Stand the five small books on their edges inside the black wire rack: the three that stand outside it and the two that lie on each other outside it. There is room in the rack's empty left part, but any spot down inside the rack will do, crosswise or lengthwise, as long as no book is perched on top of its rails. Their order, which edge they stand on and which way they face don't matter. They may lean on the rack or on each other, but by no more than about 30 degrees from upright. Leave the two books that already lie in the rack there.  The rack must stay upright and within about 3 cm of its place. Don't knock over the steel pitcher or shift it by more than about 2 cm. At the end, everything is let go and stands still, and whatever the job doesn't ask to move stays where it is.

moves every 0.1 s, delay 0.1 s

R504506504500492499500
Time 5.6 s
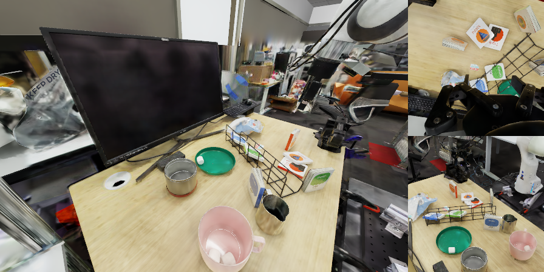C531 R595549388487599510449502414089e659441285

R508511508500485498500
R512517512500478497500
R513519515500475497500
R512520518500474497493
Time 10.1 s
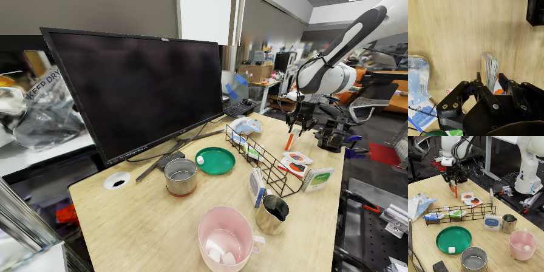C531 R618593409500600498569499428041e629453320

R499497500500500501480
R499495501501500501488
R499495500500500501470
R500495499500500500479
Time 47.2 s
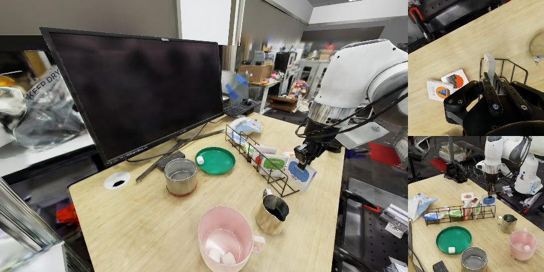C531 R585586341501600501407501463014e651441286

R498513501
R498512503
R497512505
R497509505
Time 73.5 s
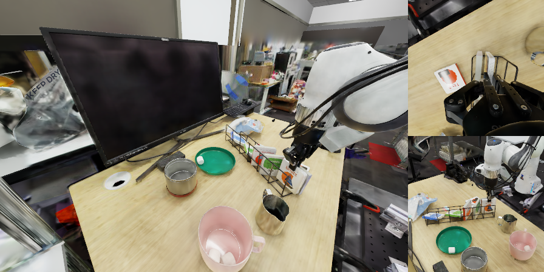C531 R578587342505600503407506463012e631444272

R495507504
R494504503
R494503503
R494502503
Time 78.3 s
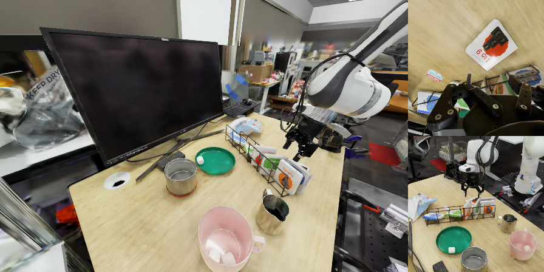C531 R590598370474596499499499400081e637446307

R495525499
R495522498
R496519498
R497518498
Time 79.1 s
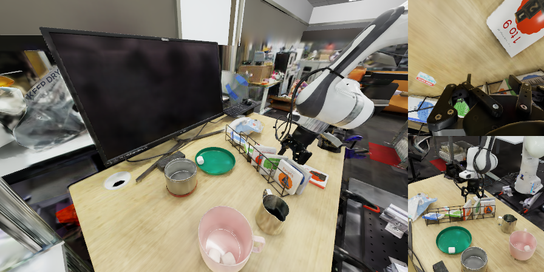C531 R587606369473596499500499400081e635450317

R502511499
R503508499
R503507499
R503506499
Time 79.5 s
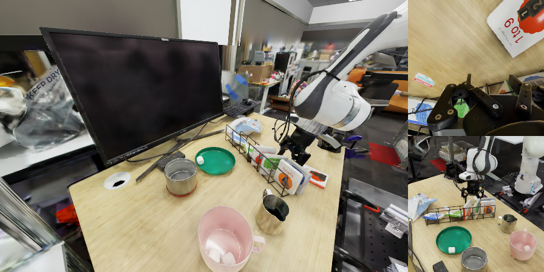C531 R587607369473596499500499400081e634451318

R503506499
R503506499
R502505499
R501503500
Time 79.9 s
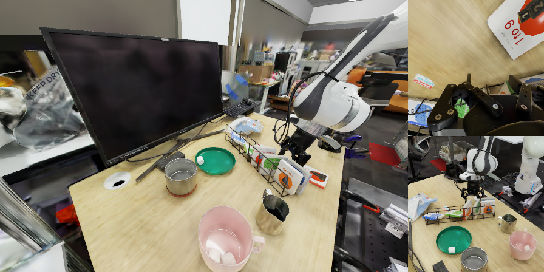C531 R587608369473596499501499400081e634451319

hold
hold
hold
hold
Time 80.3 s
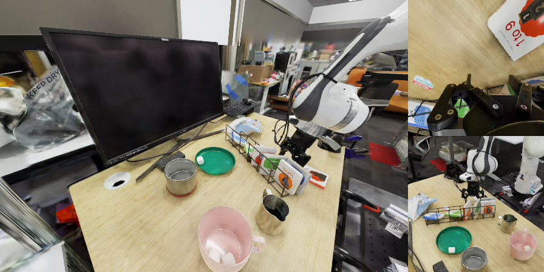C531 R587609369473596499501500400081e634452320

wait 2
R510498493500500496500
R519497486500500492500
R527497480500501488500
R529496477500501487500
R527494477500501487500
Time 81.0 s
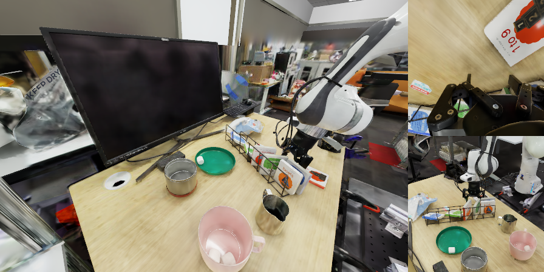C531 R592610366481598499501499400081e632451318

R523493479500502489500
R520493482500502491500
R517494483500502492500
R515495485500502493500
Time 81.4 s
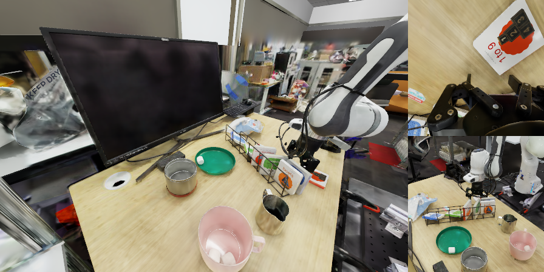C531 R597610362490599499501499400081e631450313

R514496485500502493500
R513496485500502493500
R513496485499502493500
R511495487499502495500
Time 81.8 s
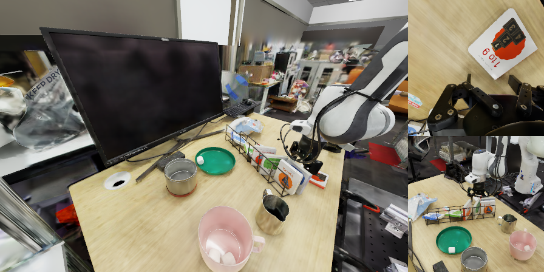C531 R599610361496600500501500400081e630449311

R509495489499501497500
R507495490499501498500
R507495492
R506494492
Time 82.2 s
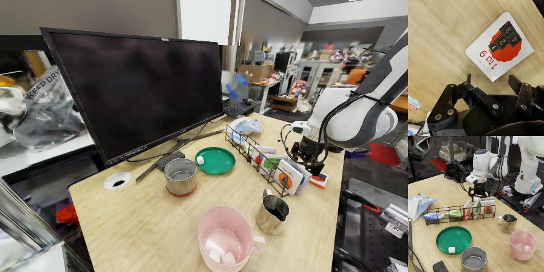C531 R600611360498600501501501400081e629449310

R506494492
R505495492
R503496494
R502497496
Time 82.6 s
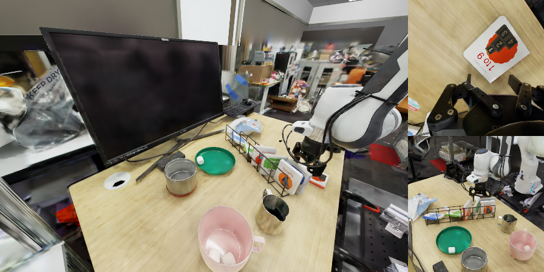C531 R601610358499600500500500400081e630448309

hold
hold
hold
R500502501
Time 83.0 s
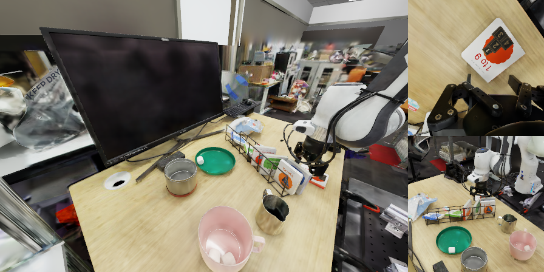C531 R601609357499600500500500400081e631448308

R499502501
R499502501
R500502501
R499502501
R499502501
R500502501
R499502501
R499502501
R499502502
R499501502
R499501502
R499500502
hold
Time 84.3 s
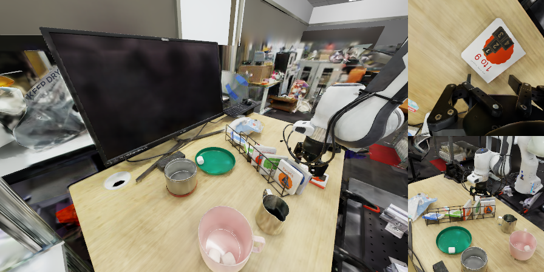C531 R601609358499600500500500400081e631448308

hold
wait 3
R500510500
R500520500
R501519500
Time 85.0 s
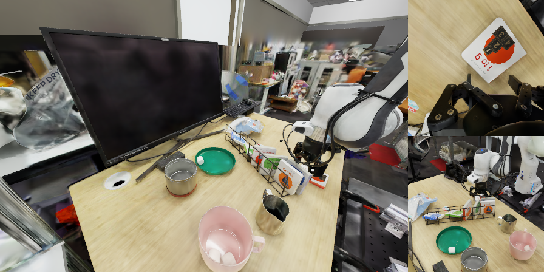C531 R601610357499600499500499400081e630448309

R501514502
R505508503
R507502504
R513499503501498501500
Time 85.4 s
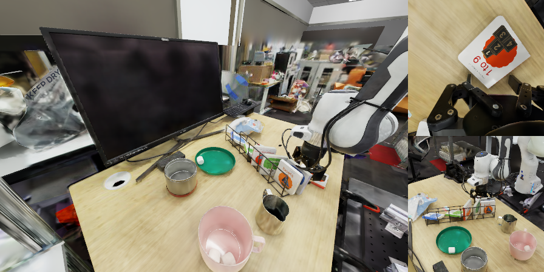C531 R602614357500600498500498400081e628450313

R518498501501495501500
R522498499501493501500
R524497497501491501500
R525496496501490501500
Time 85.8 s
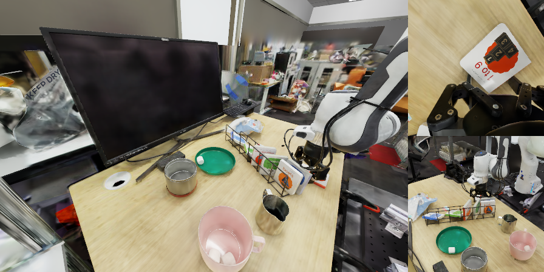C531 R606614358500600498504498400081e629450314

R526495495502489501500
R527495495502489501500
R528495495502488501500
R528494496501489501500
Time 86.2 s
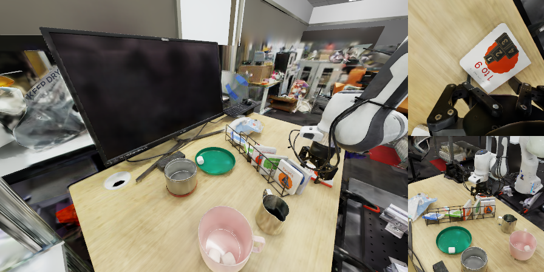C531 R613615358500600498516498401081e633450315

R528494497501490501500
R528494498502491501500
R528494498502491501500
R527494499502491501500
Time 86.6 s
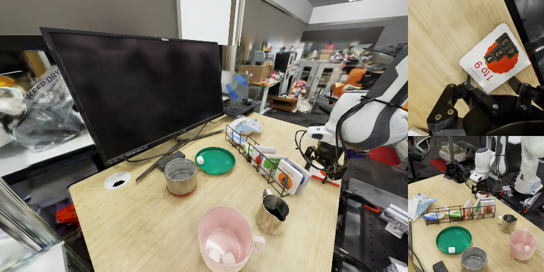C531 R619615358500600497523497403081e636449316

R527494500502492501500
R527495501502492500500
R527495501502492500500
R526495501502491500500
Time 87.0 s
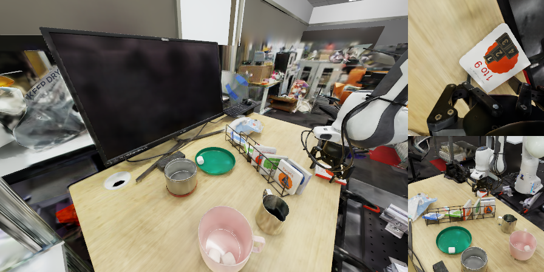C531 R626614359499600497530497405081e640449317

R527495502502491500500
R527495502502492500500
R526496503502492500500
R521497502502494501500
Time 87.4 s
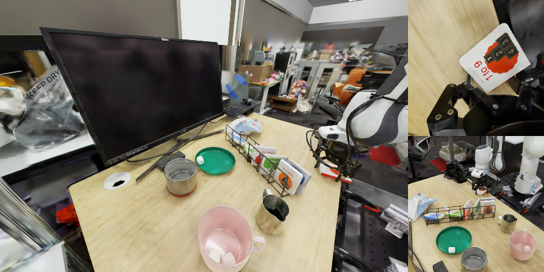C531 R633614360500600497538497408081e643449318

R516497501502496501500
R509496499502497500500
R504495497502498500500
R501488497
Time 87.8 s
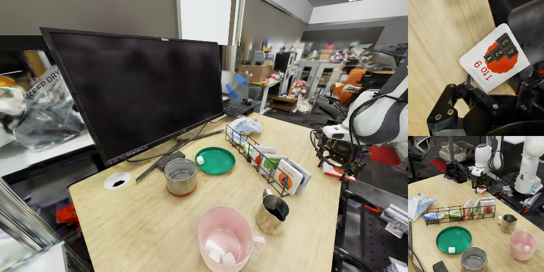C531 R636614361499600497540498409081e646449317

R500481496
R500471496500505502500
R502464494497511504500
R506466493495517506500
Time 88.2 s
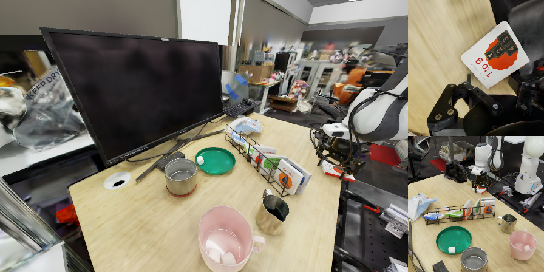C531 R635611361497600496537497407081e646447313

R509472494495519507500
R510480495494521508500
R509486496493522508500
R509490497492523509500
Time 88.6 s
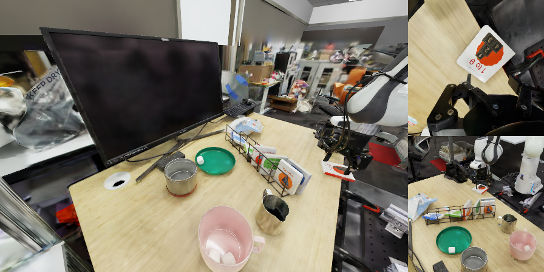C531 R637605360489599491517493402081e647444305

R509491498492524509500
R509491499492526510495
R509491499492526510495
R508491499492527510495
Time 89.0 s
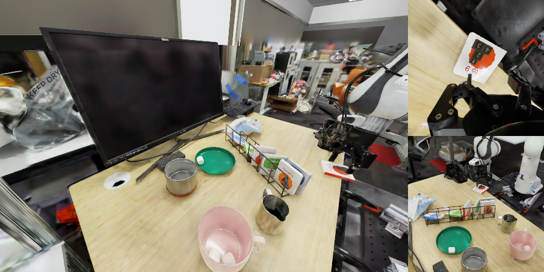C531 R640603359480597487498486401077e648444304

R508492499492527510500
R507492500492527510500
R507492500491527510500
R507493500491527510500
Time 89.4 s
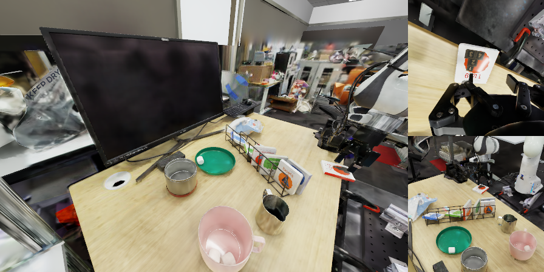C531 R643602359467593486472476407073e651444305

R507493500491527510500
R507494501491527510494
R506495501491527511494
R506495501492527511493
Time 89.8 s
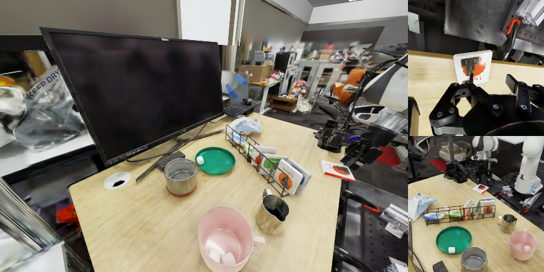C531 R646600359456589487452465419067e654444305

R507495501492527511500
R507495501491527510500
R507495502491527510500
R506495503491527511500
